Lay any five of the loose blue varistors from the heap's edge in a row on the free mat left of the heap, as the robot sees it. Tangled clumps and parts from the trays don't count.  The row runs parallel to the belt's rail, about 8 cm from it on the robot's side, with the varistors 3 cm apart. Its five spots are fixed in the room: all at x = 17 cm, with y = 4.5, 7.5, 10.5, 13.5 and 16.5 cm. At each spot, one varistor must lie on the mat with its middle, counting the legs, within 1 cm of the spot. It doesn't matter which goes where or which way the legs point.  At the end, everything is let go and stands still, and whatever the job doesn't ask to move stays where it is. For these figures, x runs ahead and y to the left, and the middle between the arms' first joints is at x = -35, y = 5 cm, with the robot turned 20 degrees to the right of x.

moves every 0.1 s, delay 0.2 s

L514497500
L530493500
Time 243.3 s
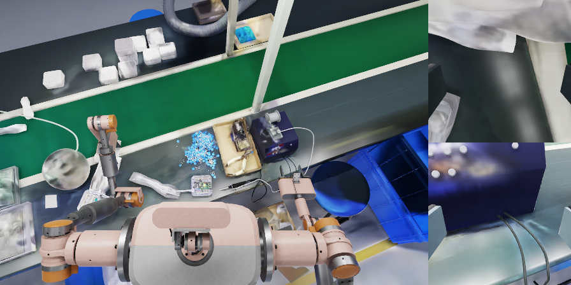C565 R588795357499534594600501501078e602771205 L381797373499600498499502600078e401775314

L549490501e516498500
L562487501e519497500
L567487501501502500500
L569489501
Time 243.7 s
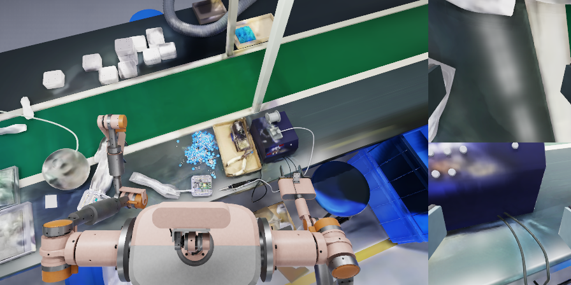C565 R588795357499534594600501501078e602771205 L398794374499600498497502600078e406774315

L570490501e505495507
L569491500e499493512
L567493499500503500500
L567493500
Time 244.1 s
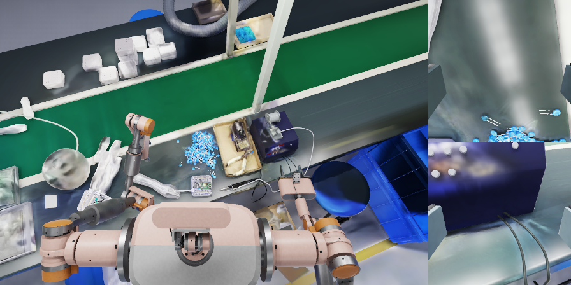C565 R588795357499534594600501501078e602771205 L427791373500600498495502600078e412771317

L561495500e499484520
L556496500501502500500e499482522
L543497500
L529498500
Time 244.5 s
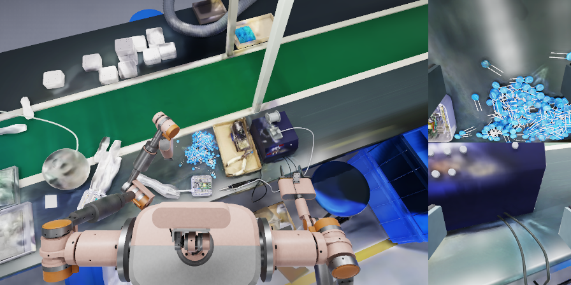C565 R588795357499534594600501501078e602771205 L453789374501600498495502600078e413766323

L516498499e499492508
L506497498e497496505
L503497498
L501498499
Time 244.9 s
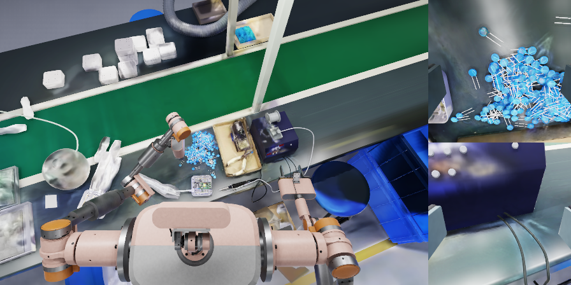C565 R588795357499534594600501501078e602771205 L460789374501600498496502600078e413762327

L502498499
L502498498
hold
hold
hold
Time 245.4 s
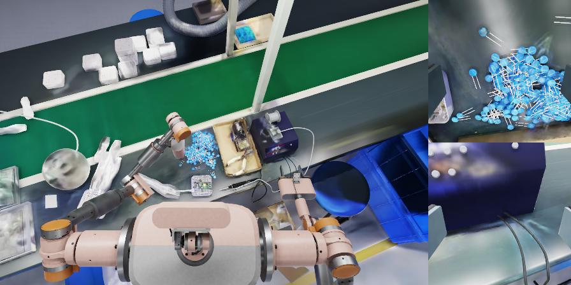C565 R588795357499534594600501501078e602771205 L460789374501600499496501600078e413762328

hold
L499505499500514500490
L498509497500528500490
L496510496500530501487
L496510496501530501489e466491516
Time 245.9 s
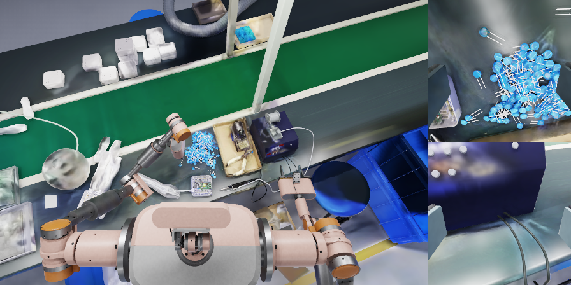C565 R588795357499534594600501501078e602771205 L460791373500600498518502598070e409762329

L496511497501531500487e464489517
L493511498500531501489
L495511497500530501487
L496510496500530500489
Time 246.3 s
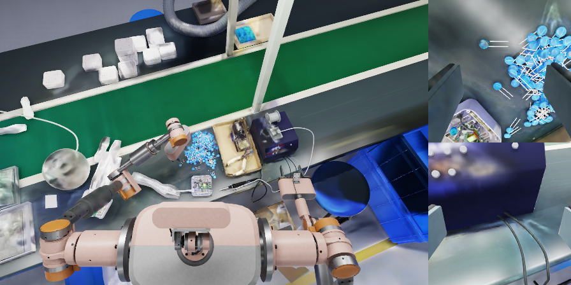C565 R588795357499534594600501501078e602771205 L459795372500600499561501579052e398759334

L496511496500530500487
L497511497500531500489
L497511497500531500490
L496510496500530500492e494505496
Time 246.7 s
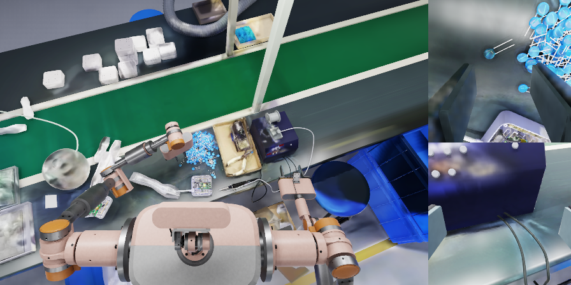C565 R588795357499534594600501501078e602771205 L458799370500600499591501541034e391758335

L496510496500530501500e498509493
L498511496500530500500
L497511496500530500500
L496511497500530500500e496507494
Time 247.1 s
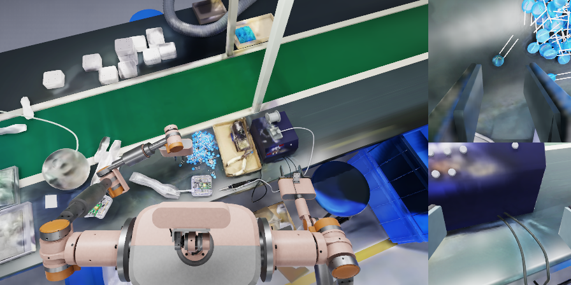C565 R588795357499534594600501501078e602771205 L457803369500600500600500494027e388759335

L498512498500530500500e501511491
L499512497500529500500
L500514498500516500500
L499517499e507516485
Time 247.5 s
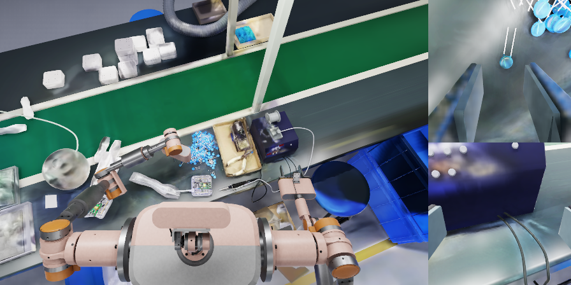C565 R588795357499534594600501501078e602771205 L456808368500600501586500449027e386761333

L499511500e508516486
L501504498
hold
hold
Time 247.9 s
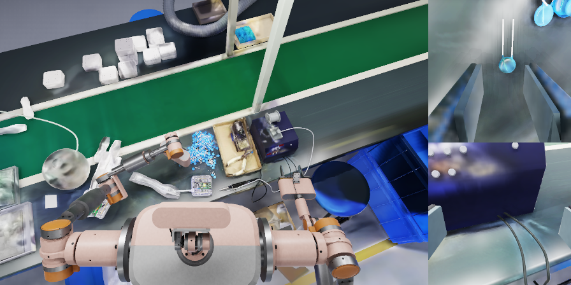C565 R588795357499534594600501501078e602771205 L455813367499600500585501447027e387764330

hold
L501510501
L503520501
L502515501e508511489
L500508499e509512488
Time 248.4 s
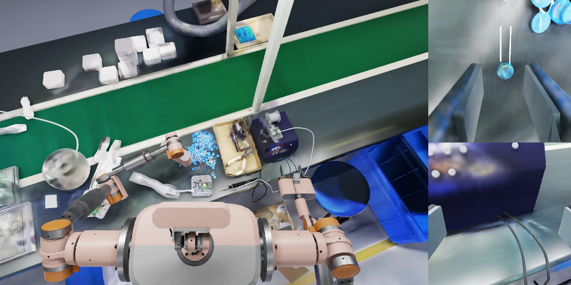C565 R588795357499534594600501501078e602771205 L455816369499600501585501448027e388765329

L500503499500500500482
L500501500500500500482
L500500500500500500495
hold
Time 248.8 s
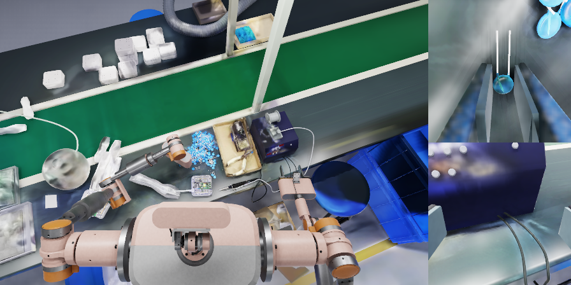C565 R588795357499534594600501501078e602771205 L456818368499600501585501447012e389768327

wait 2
L500492500
L500484500
L501476500
L501471501e510496504
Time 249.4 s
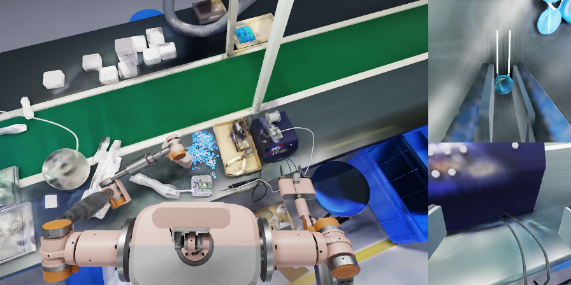C565 R588795357499534594600501501078e602771205 L455816368499600501585501447012e390767327

L501482501e508499501
L502495500
hold
hold
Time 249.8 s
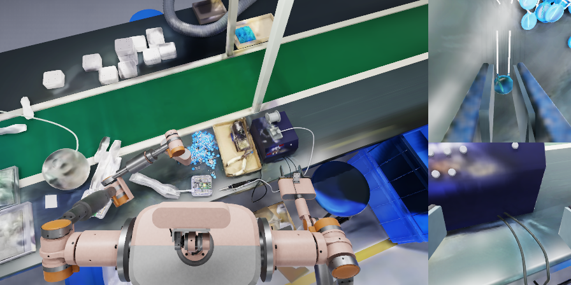C565 R588795357499534594600501501078e602771205 L456809368499600501585501447012e391766328

L486498501500492500500
L472497502500484500500
L456496505500475500500
L445498504500468500500
L441500505500466500500
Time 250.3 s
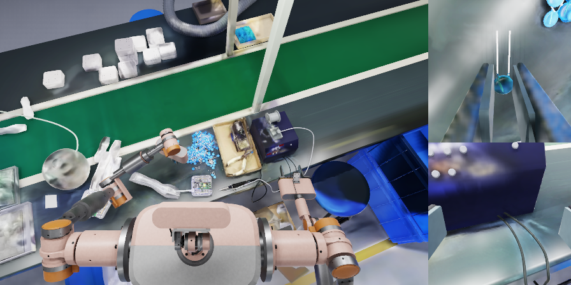C565 R588795357499534594600501501078e602771205 L446807369500600501595501467012e387769325

L440502504500466500500
L448513504500469500500
L455522503500471500500
L474525501500483500500
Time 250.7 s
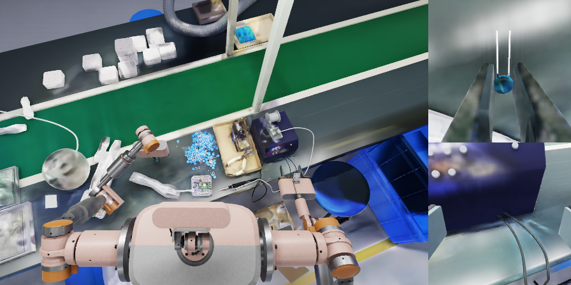C565 R588795357499534594600501501078e602771205 L422808371499600501599501517012e377774317

L491525500500495500500
L498516499
L499507499
L500502499500500500508
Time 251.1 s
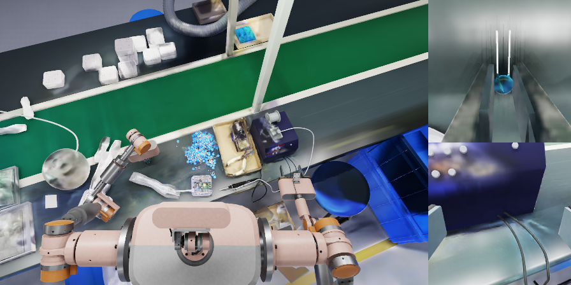C565 R588795357499534594600501501078e602771205 L415817371499600500594501533012e373777311

L500501499500500500509
hold
hold
hold
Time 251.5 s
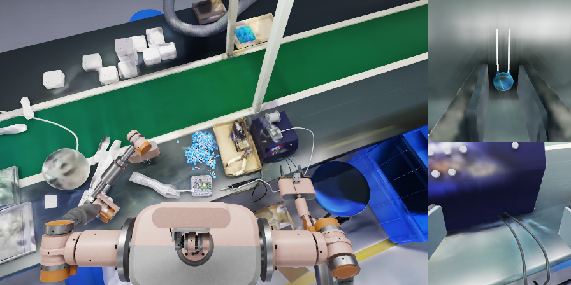C565 R588795357499534594600501501078e602771205 L415818371499600500595501533019e373777311

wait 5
L502486502500501500500
L503471503500503500500
L522471519500508499500
L540476533500512499500
L549486541500513500506
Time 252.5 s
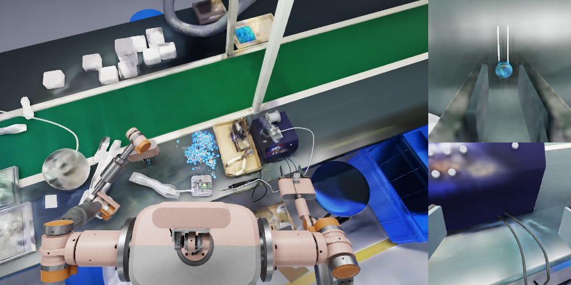C565 R588795357499534594600501501078e602771205 L418811374499600499596501527019e376774317

L552494544500513500506
L550498542500512500500
L547499539500512500500
L536503529500509501500
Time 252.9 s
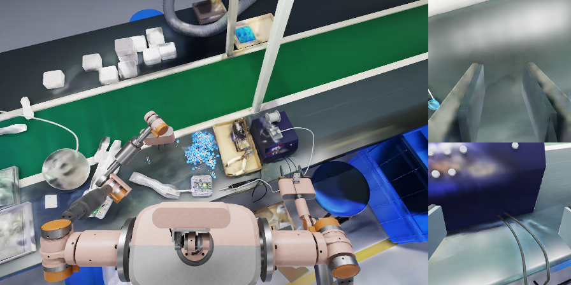C565 R588795357499534594600501501078e602771205 L439807391500600500600501508025e389762331

L526507521500506501500e515473519
L513512511500503500500e501484511
L502515503
L500510500
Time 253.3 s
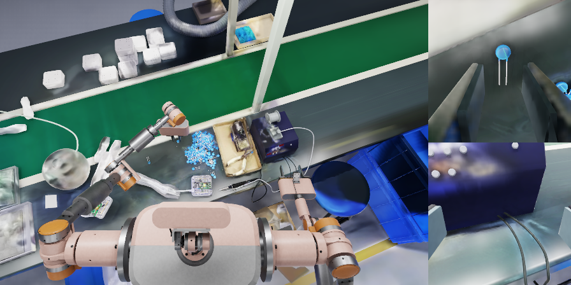C565 R588795357499534594600501501078e602771205 L452810401500600500600500497025e398752339

L499503500
hold
hold
L498507499
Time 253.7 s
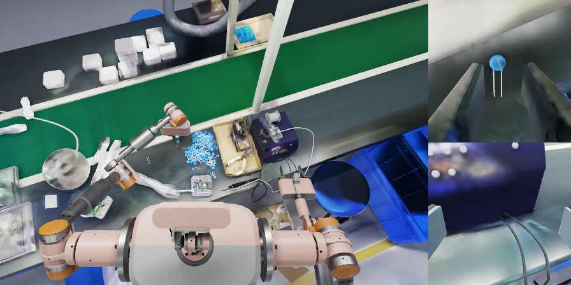C565 R588795357499534594600501501078e602771205 L452812401500600500600500497025e398752339

L497513499
L497514499
L498513500e493498502
L499509500e492496504
L498506500
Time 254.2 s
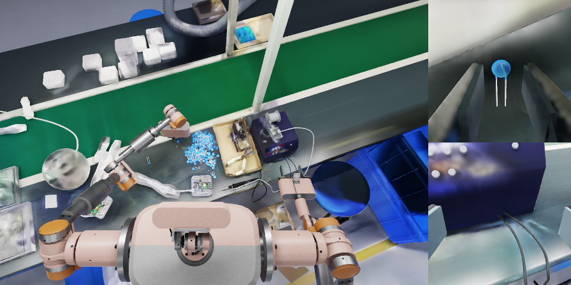C565 R588795357499534594600501501078e602771205 L451818400500600500600500497025e397753339

L499502500500500500483
L500501500500500500483
L500500500
hold
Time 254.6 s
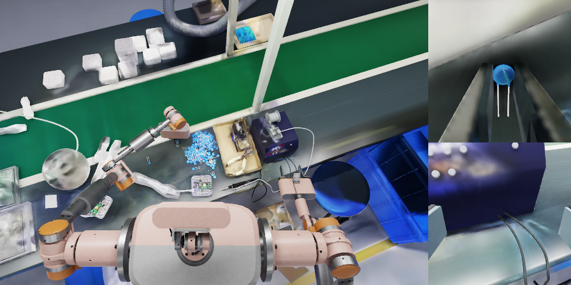C565 R588795357499534594600501501078e602771205 L451819400500600500600500497011e396752339

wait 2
L500492500
L500484501
L501476501
L500471500
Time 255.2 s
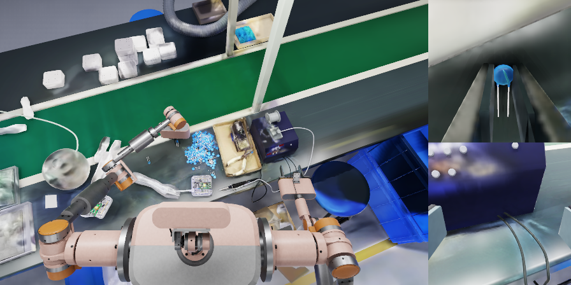C565 R588795357499534594600501501078e602771205 L451817400500600500600500497011e395751340

L500482500e494491506
L500495501e495495504
hold
hold
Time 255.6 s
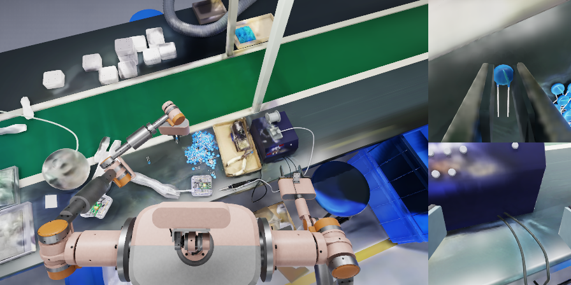C565 R588795357499534594600501501078e602771205 L451809400500600500600500497011e394749342

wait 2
L491499493500497500500
L481498486500494500500
L468497476500490500500
L458498469500486500500
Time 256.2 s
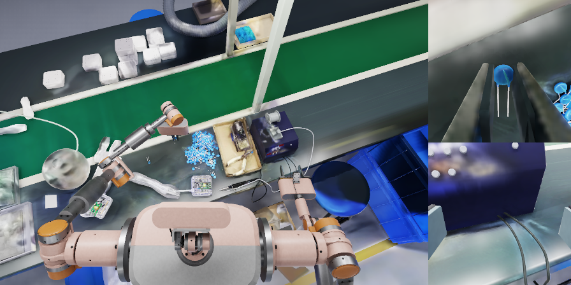C565 R588795357499534594600501501078e602771205 L447808398500600501600500501011e389751340

L453501466500485500500
L452503465500485500500
L461514472500487500500
L471523478500489500500
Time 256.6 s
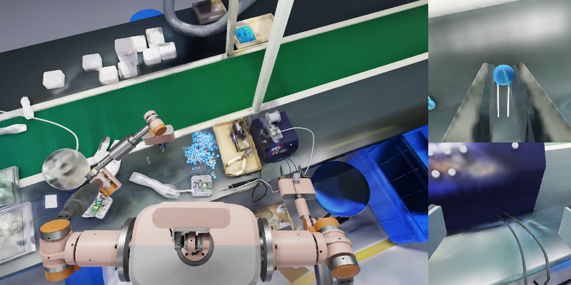C565 R588795357499534594600501501078e602771205 L429807384500600500597500524011e375761331

L485524488500494500500
L495521496
L498513499
L499507499
